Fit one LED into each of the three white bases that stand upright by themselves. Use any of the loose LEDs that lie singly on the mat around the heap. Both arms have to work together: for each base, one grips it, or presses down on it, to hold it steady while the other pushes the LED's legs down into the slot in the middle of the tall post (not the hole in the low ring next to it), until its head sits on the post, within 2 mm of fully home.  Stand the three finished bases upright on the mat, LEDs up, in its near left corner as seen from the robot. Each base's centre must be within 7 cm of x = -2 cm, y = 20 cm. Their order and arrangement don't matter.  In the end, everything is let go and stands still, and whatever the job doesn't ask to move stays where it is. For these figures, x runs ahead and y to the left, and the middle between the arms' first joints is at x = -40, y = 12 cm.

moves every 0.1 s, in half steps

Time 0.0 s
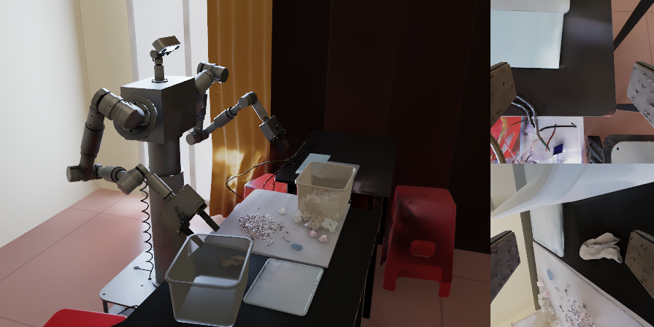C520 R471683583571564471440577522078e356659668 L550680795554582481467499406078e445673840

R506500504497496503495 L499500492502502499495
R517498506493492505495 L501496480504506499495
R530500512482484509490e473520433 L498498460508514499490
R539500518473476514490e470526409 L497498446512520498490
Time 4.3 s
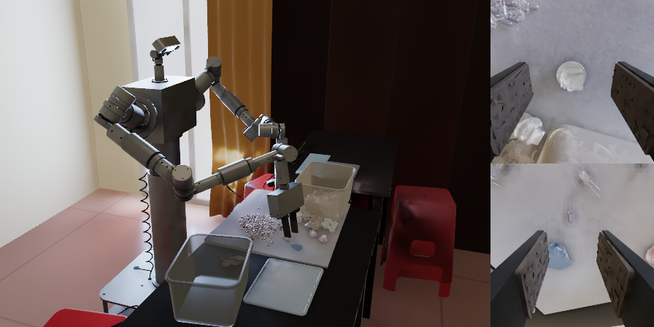C520 R540701620516598486565500576035e452642585 L535699682500600501504499600054e521638770

R500536496488492485490 L493534494500502500490
R499532498493496492490e478530510 L497532497500500500490
R498524501497498499490e485526518 L498524501500500500492
R498516501500500500493 L499514503
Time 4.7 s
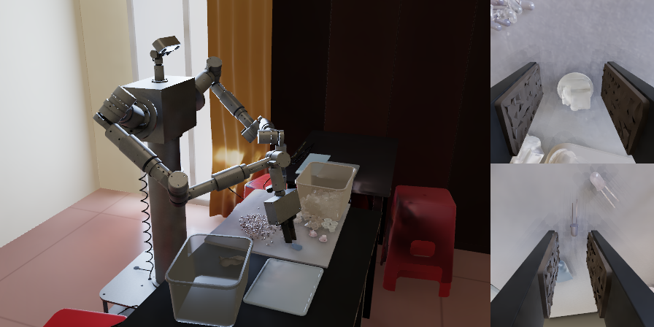C520 R540708620523596482562500578019e448647586 L534706682500600501504499600040e519640770

R500508500 L500508500
hold
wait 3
R500502500 L501504504
R502504499 L503506507
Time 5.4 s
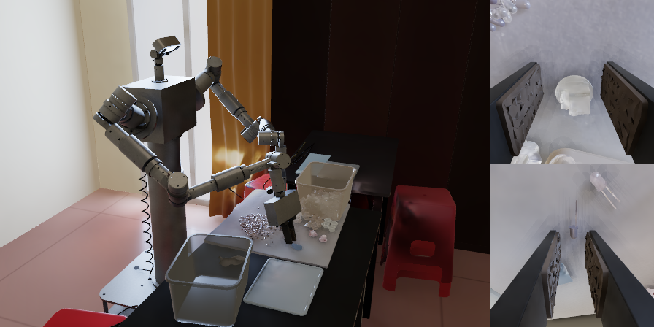C520 R541708620523596482562500578017e447648586 L534707682499600501504499600040e519640770

L501504504
hold
R500504500
R500508500e493512511
R500506500500500500495e495512510 L500500500500500500495
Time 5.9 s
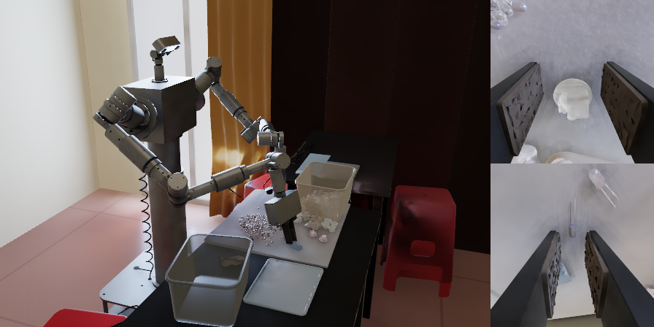C520 R541709620523596482562500578017e447649587 L534707682499600501504499600040e519641770

R500504500500500500495 L500500500500500500495
R497502499501500502493 L500500500500500500490
R500498500500500500493 L500500500500500500490
R498496501500500500495 L500500500500500500490
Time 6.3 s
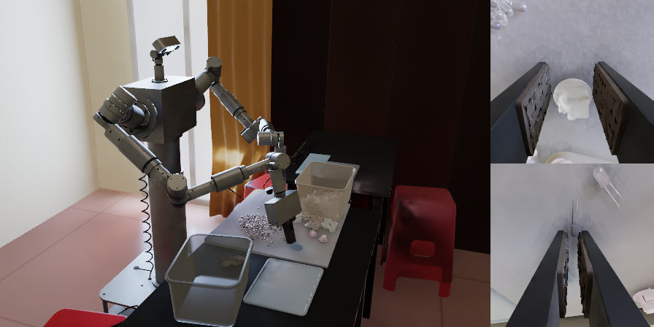C520 R541709619523595481562500579005e447649588 L534707682499600501504499600026e519641770

R497496499500500500495 L500500500500500500490
L500500500500500500490
L500500500500500500490
L500500500500500500491
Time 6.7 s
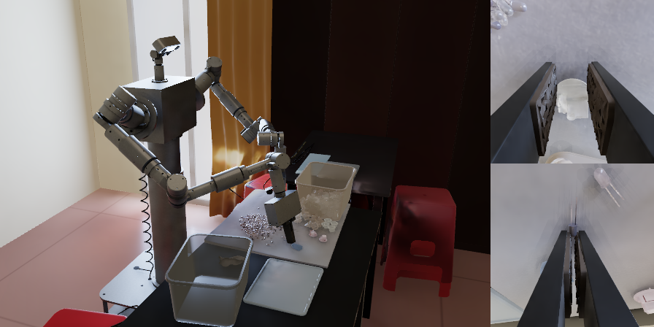C520 R541709619523596481562500578002e447649588 L534707682499600501504499600020e519641770

R500500500500500500505 L500500500500500500495
L500500500500500500495
L500500500500500500495
L500500500500500500505
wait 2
R500500500502500499514
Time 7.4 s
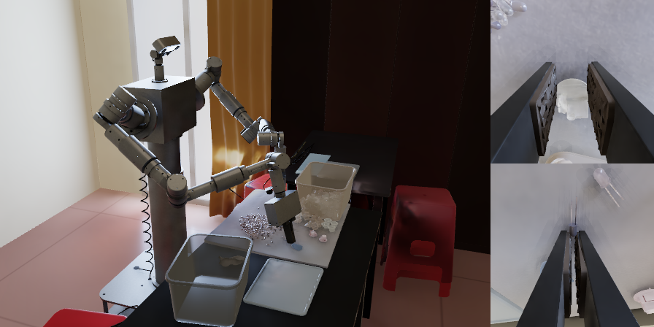C520 R541709619523596482562500578006e447649588 L534707682499600501504499600020e519641770

R500500500500500500513
hold
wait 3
R497498503
R495494504
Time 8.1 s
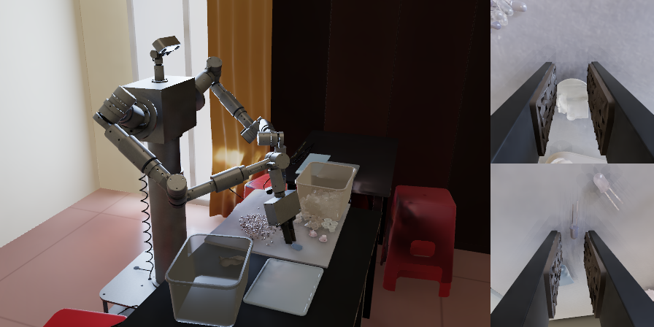C520 R540708619523596482562500578015e446649587 L534707682499600501504499600020e519641770

R496496501
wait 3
R503502501
R507504502
R504506500
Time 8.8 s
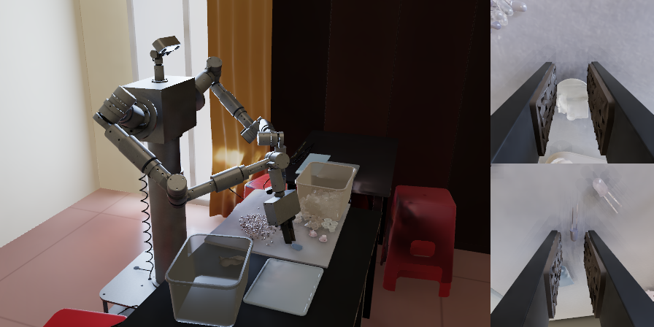C520 R540708620523596482562500578015e446649588 L534707682499600501504499600020e519641770

R501506502
R501502502502500499495
R500500500502500499495
R500500500500500500494
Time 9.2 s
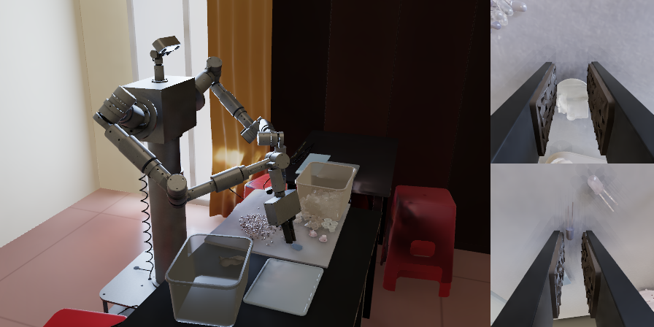C520 R540709620523596482562500578010e446649588 L534707682499600501504499600020e519641770

R500500500500500500494e501506508
R501500502500500500495
hold
hold
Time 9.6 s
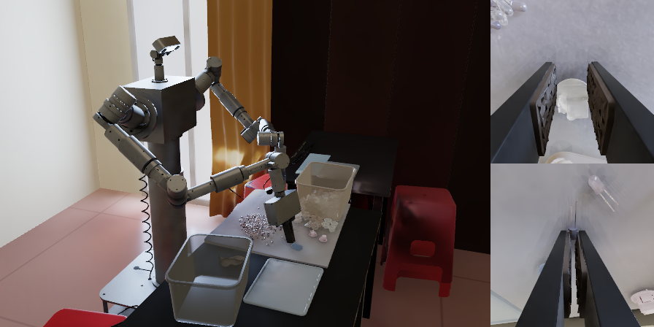C520 R540709620523596482562500578003e446650588 L534707682499600501504499600020e519641770

hold
hold
R499500498500500500505
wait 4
R500492500 L500490500
R500482500 L501480502
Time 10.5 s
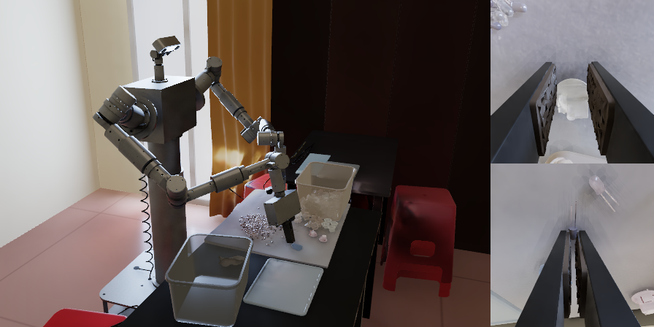C520 R540709620523596482562500578003e446650589 L534707682499600501505499600020e519641770

R500464500504508499500 L495460504
R501452502509518497500 L489440504
R497446516522538492500 L474436510498488501500
R493448528533554490500 L462440518496478501500
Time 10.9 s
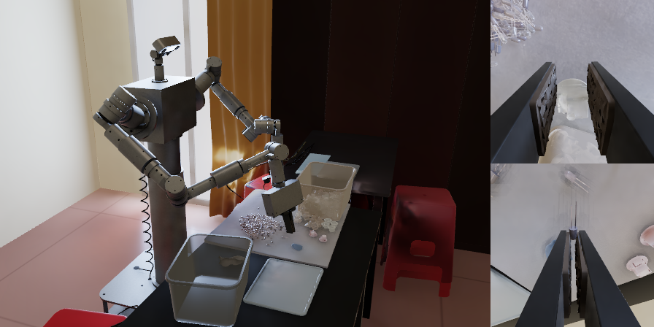C520 R540699621524596486574491567003e447649588 L531696683500600500501500600020e520639771

R487454539541566491500 L473466514489444506500
R485460551547572493500e477540543 L486490509485412510500
R483468553549576499500e478542551 L490502508485404516500
R483474553549578501500 L489502506486404520500
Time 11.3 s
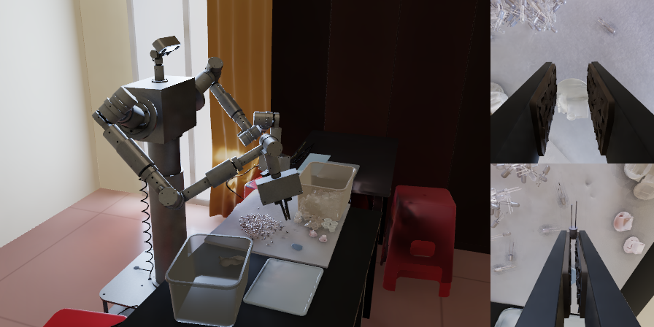C520 R537690632526596508596473504003e442657597 L527691686495599488438506579020e515649777

R485476551551578506500 L491502505489404521500
R482480549551576511500 L491502505490406525500
R484480549551576515500 L491502505490406529500
R485482551552574519500 L491504505490406531500
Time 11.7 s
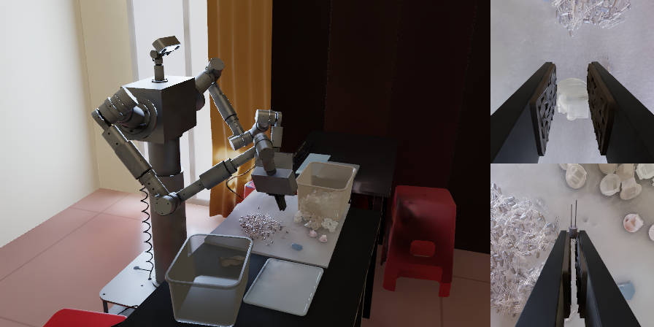C520 R534685643528592528581493442003e438664609 L526691687490596475402494517020e505659781

R485482551551572524500 L491504505492408535500
R484484549551572528500 L491504505493408539500e455532517
R486484548550570532500 L491502503496412542500e461526517
R488484547552570536500 L493502505497414544500
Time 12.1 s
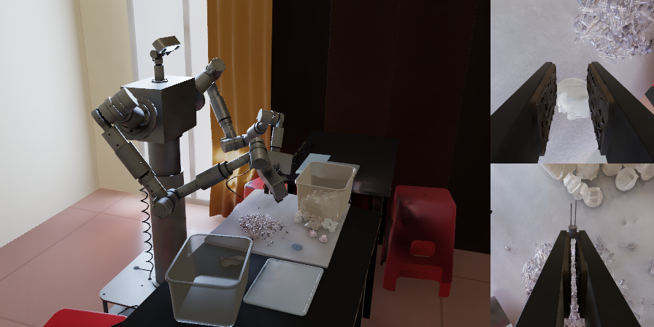C520 R532681653529584546535535413003e435667625 L524691688484591462420466451020e495666784

R486484548551568541500 L493502503497412548500
R484484549551564545500 L493504503497414550500e454522515
R484482549548562548500 L493504505501418553500e466518519
R485482551547562551500 L494504507501420555500
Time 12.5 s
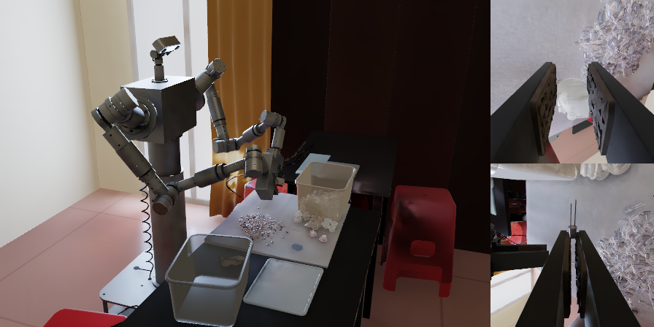C520 R529678662528574561474567431003e433667640 L523691688480584449483446417020e485670786

R492490531528534528500e493498533 L495502504501454532500e480510514
R492490531526532531500e494498524 L492502501502456533500e487508518
R487484541538550552500 L496502506503430554500
R490490531524530531500e494494534 L498504505500456534500e481508513
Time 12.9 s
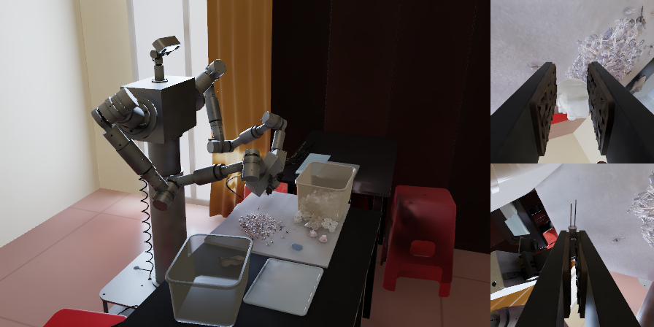C520 R527675669527567569438567459003e432666649 L522692689477578442533450420020e479672787

R490490531523530532500 L494502502501460536500e491508516
R493492522519524527500e494496524 L497502503503468531500e497504514
R490490536523530534500 L495502504503460537500
R494492524517524528500e489502511 L497502503502468529500e482504504
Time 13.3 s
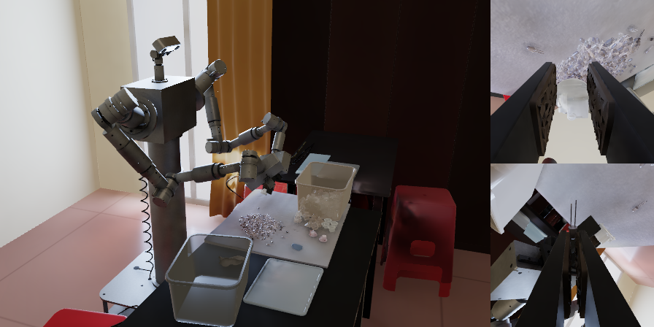C520 R525673675527562573417554484003e430665655 L521692689475573436565464433020e476673789

R496496512507504506500e495506491 L498502501499492509500e506504517
R493494526513524529500 L497500503503474526500
R494494524511526530500e492500512 L497502503503474526500e491504505
R496496512503506507500e491510482 L496502501501494508500e501502508
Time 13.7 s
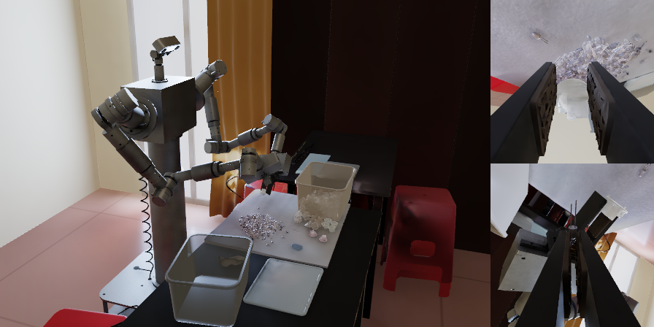C520 R524672679526561574409542497003e429665656 L520692689474570434577474442020e475674791

R492494524511524530500 L500502504503476525500
R495494525511524530500e490502508 L498500501501476525500e486504503
R497498514502506506500e491510482 L497502499499494509500e498502507
R493498533510524526500 L499502503502484516500
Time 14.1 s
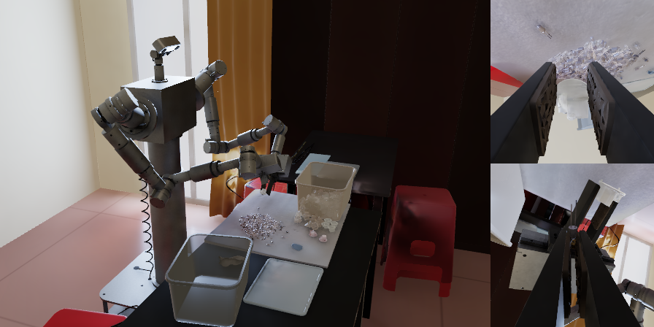C520 R523672683527562574404525514003e427667655 L521692690474568431587486453020e473675791

R492500531510524528500e489502511 L497500503502484516500e494502507
R497498516505504507500e495510481 L498500501501496504500e505502509
R494500530510522528500 L499502503502486516500
R494498530510524528500e489502511 L499500503502486516500e495502504
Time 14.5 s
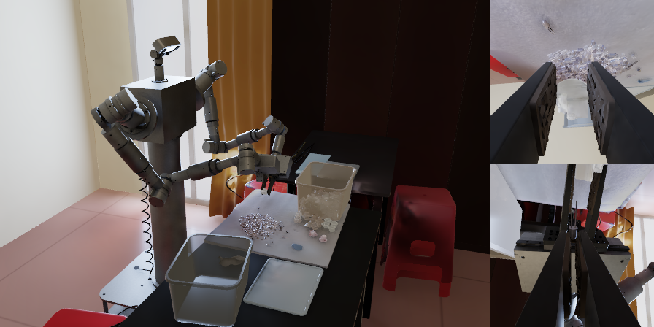C520 R522671688527561574404508528003e425667657 L520692690473566430592495460020e472675792

R500516540504510511500e482508496 L495502504501494508500e505504519
R506542545502510512500 L491502505501494508500
R502540535503506507500 L496504506502496506500
R504528516e490514472 Le523504534
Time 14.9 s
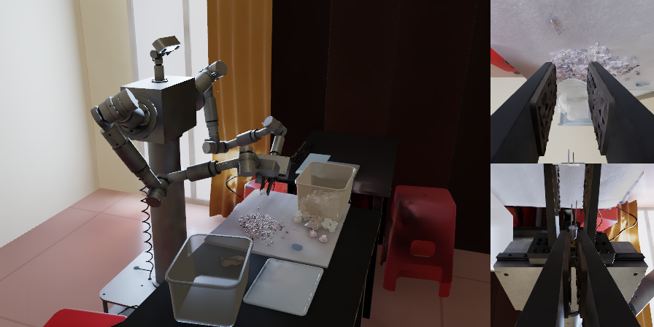C520 R522677697527561574406500534003e421668658 L519692690472565429593501464020e472675795

R501518504e495518453 Le533504543
R500510494
R500506494
Re502510465 Le521500527
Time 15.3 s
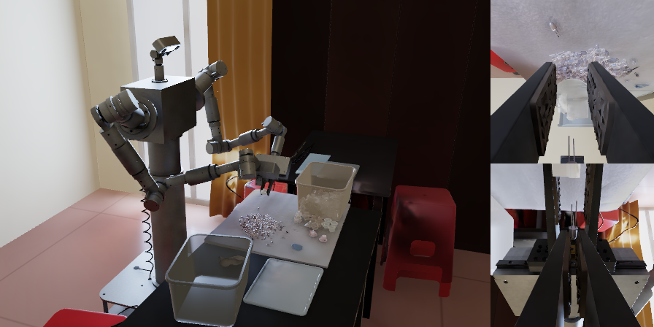C520 R522679697528561574406500535003e420670653 L519692690473565429593501464020e476676799

Re503508467 Le524500531
R500502496 L501502504
hold
hold
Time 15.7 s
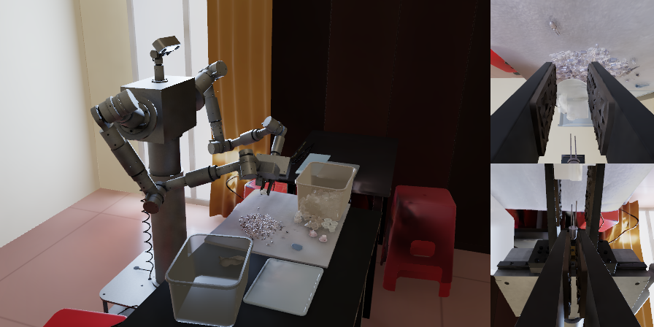C520 R522679696528561574406500535003e420671649 L519692691473565429593501464020e478676802

hold
hold
hold
hold
